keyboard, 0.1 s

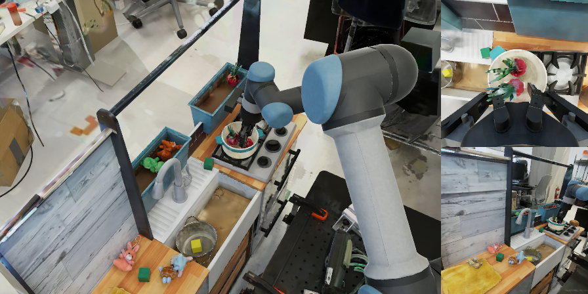R 85 1064 954, -11 99 2, 40 3 92, 52. Camera 1269, 0 76 65, 100 0 0

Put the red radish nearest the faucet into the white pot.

> d2 r22 s1
